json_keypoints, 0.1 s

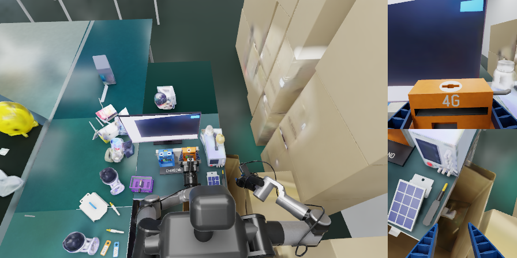R 361 -278 172, 53 25 -81, 42 -91 0, 41. L 540 38 221, 99 2 12, 3 -100 -1, 84. Camera -94 36 1450, 55 -3 -83, -5 -100 0
{"right": {"points": [298.1, -307.1, 269.9, 348.4, -249.9, 172.3, 374.2, -305.4, 172.2]}, "left": {"points": [420.9, 34.9, 207.3, 541.4, -14.1, 220.9, 538.6, 89.9, 222.0]}}

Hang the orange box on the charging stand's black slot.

{"right": {"points": [297.9, -307.1, 269.7, 348.1, -249.4, 172.1, 374.3, -305.8, 172.1]}, "left": {"points": [420.2, 34.1, 202.3, 540.5, -6.1, 215.9, 538.3, 80.0, 216.9]}}
